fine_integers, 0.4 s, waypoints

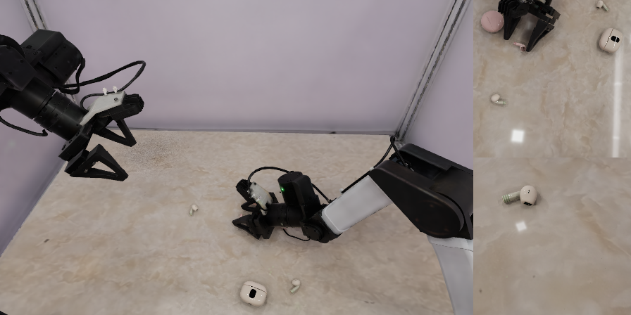R 354 -6 22, 35 81 -47, 92 -40 0, 50. L 257 207 304, 8 -64 -77, -99 -14 2, 89. Camera -146 -6 657, 75 2 -66, 3 -100 0
35362,-581,2169,-19187,-12602,-11498,5047,25704,20664,30356,19548,-16904,6975,8900

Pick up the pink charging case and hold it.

35156,-386,769,-19181,-12733,-11302,4974,25703,20663,30356,19525,-17036,6916,8900
